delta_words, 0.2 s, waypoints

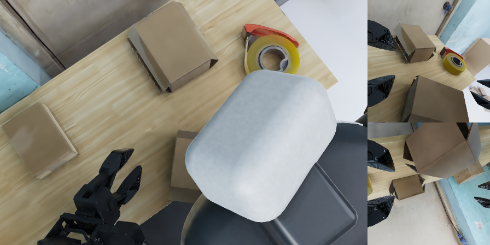R 213 1051 145, -86 20 48, 4 -90 44, 45. L -106 975 84, 44 57 70, 26 66 -70, 45. Camera 1159, 0 99 17, 100 0 0

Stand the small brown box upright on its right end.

R left 2 down 17 near 57 tipaway 8 ccw 12 tipleft 4 close 1 L right 40 down 14 away 3 tipaway 1 cw 13 tipleft 7 close 1
